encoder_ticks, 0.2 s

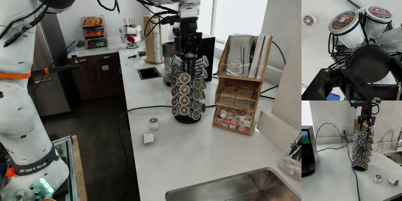R joints 16 24 -11 -80 4 105 87, 682 88 334, 1 0 -100, 99 13 1, 67. Camera 196 -556 561, 34 80 -49, 90 -44 -9
2232,2320,1922,1136,2092,3238,3041,67

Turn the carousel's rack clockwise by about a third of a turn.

2232,2323,1923,1142,2091,3226,3036,88
